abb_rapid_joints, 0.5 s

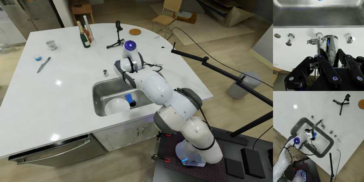R joints 29 33 -75 -98 28 139 7, 442 600 281, 46 28 -84, -53 85 0, 41. Camera -308 298 978, 58 17 -80, 27 -96 0
MoveAbsJ [29.2,32.7,-75.2,-98.4,28.5,138.8,7.0], vmax, fine, tool0;
g_MoveTo 40.8;

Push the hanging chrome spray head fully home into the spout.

MoveAbsJ [26.9,33.4,-74.4,-95.6,28.6,137.4,6.8], vmax, fine, tool0;
g_MoveTo 1.0;
